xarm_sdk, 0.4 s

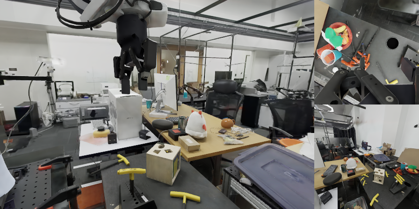R 347 -218 506, -13 -26 -96, -19 95 -23, 63. Camera 183 -544 547, 57 80 -21, 82 -58 0
arm.set_servo_cartesian([346.7, -218.1, 505.6, -166.4, -9.8, -171.1])
arm.set_gripper_position(626)

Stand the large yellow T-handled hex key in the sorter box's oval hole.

arm.set_servo_cartesian([429.1, -194.3, 425.5, -170.2, -12.5, -161.5])
arm.set_gripper_position(397)
